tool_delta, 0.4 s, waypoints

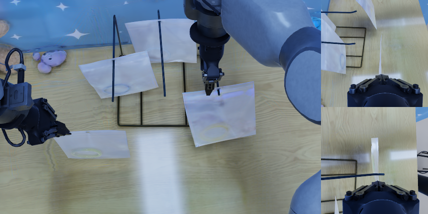R 105 1047 395, 2 94 -33, 7 -33 -94, 2. L -196 1030 297, 42 91 3, 7 0 -100, 2. Camera 1328, 0 95 33, 100 0 0

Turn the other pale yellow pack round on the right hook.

R500510498500500500498 L500500500500500500498
